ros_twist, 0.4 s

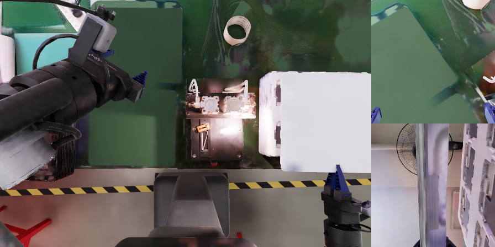R 186 -436 178, 100 -2 -1, -1 -2 -100, 16. L 445 124 357, 54 -34 -77, -53 -85 0, 85. Camera 302 -7 821, 2 1 -100, -1 -100 -1

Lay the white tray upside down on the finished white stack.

right_twist: {linear: {x: -0.002, y: 0.006, z: -0.025}, angular: {x: 0.02, y: -0.01, z: 0.00}}
right_gripper: {position: 0.000}
left_twist: {linear: {x: 0.000, y: 0.000, z: 0.000}, angular: {x: 0.00, y: 0.00, z: 0.00}}
left_gripper: {position: 0.086}
